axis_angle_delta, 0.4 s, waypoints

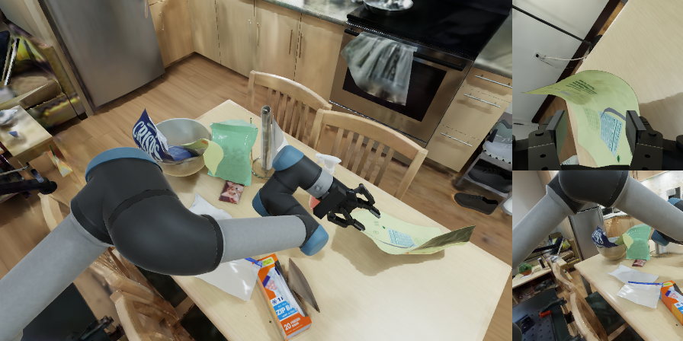R 838 -246 206, 30 -81 -51, -56 28 -78, 47. Camera 298 -327 917, 49 45 -75, 67 -74 0

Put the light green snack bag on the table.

position: -9.3 3.4 14.9; rotation: -0.13 0.59 0.80 26.9; gripper: 4.7
